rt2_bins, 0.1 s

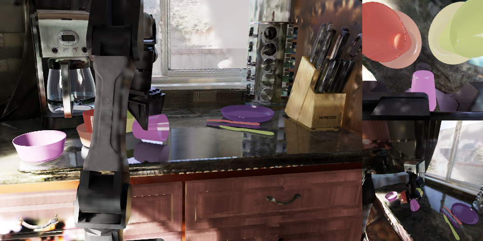R 377 -90 56, 5 11 -99, 88 -48 -1, 65. Camera -456 -73 298, 96 -11 -27, -12 -99 0

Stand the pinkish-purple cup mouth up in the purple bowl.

0 128 128 128 128 128 128 51
